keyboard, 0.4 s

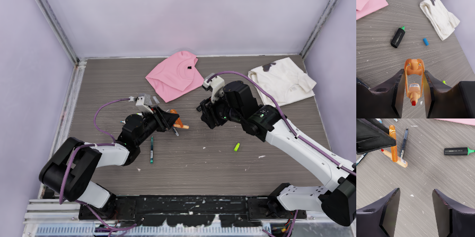R 79 739 438, -57 59 57, 73 4 68, 48. L -47 825 483, 62 14 77, 64 -66 -39, 25. Camera 966, -3 87 49, 100 3 0

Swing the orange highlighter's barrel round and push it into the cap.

R> a16 f17 w3 q2 l1 x1 L> d2 f3 w5 k21 q3 l25 x25
